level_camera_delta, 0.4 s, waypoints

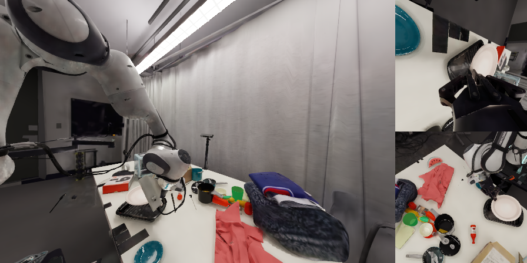R -227 376 561, -52 77 37, -64 -64 43, 11. Camera 480, 0 3 100, 100 -2 0

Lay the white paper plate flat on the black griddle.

R494538496494499492489
